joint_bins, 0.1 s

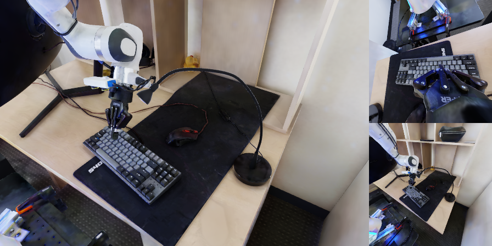R joints 11 28 -1 -116 -5 107 23, 423 51 71, -57 -19 -80, 11 95 -30, 0. Camera 88 -464 609, 62 44 -65, 58 -82 0

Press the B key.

128 126 128 122 128 132 128 1
